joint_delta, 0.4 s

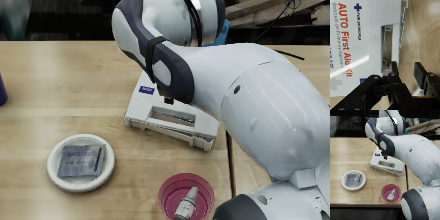R joints -11 8 6 -96 1 102 -57, 596 -42 157, -4 4 -100, -79 62 5, 30. Camera -16 208 900, 60 -23 -77, -37 -93 -1

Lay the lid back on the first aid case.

done
